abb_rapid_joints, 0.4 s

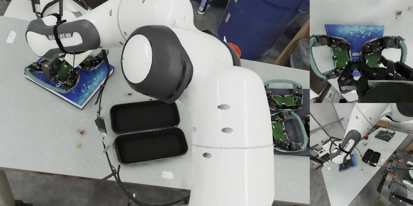R joints 0 59 29 -80 -29 130 -19, 654 282 66, -6 4 -100, -82 57 7, 68. Camera 10 199 888, 52 -23 -82, -13 -97 18
MoveAbsJ [0.0,59.3,29.3,-80.3,-28.8,130.4,-18.6], vmax, fine, tool0;
g_MoveTo 67.9;

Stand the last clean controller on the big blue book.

MoveAbsJ [0.6,61.0,28.6,-79.5,-29.3,131.3,-18.4], vmax, fine, tool0;
g_MoveTo 28.6;
